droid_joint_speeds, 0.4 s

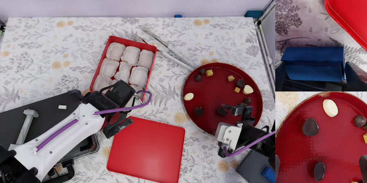R joints -13 60 37 -35 -47 -87, 270 -264 134, 54 62 -57, 82 -22 53, 88. L joints -39 114 79 -48 -6 21, 300 105 30, 16 1 -99, -85 -50 -14, 63. Camera 146 -1 755, 34 -2 -94, -3 -100 1

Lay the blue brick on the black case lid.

[0.00, 0.00, 0.00, 0.00, 0.00, 0.00, 0.00, 0.00, -0.06, 0.71, -0.76, 0.00, 0.00, 0.32]
